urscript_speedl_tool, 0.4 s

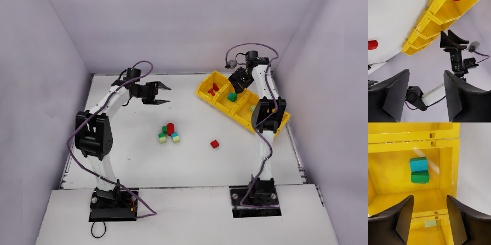R 299 843 721, -23 90 37, 69 -12 72, 47. L -81 754 603, 69 65 33, 9 -53 84, 52. Camera 947, 0 86 51, 100 0 0

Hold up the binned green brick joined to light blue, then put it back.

speedl(in_tool([0.002, 0.001, -0.003, -0.01, 0.01, 0.00]), a=5) # right
rq_move(126) # right
speedl(in_tool([0.000, 0.000, 0.000, 0.00, 0.00, 0.00]), a=5) # left
rq_move(116) # left
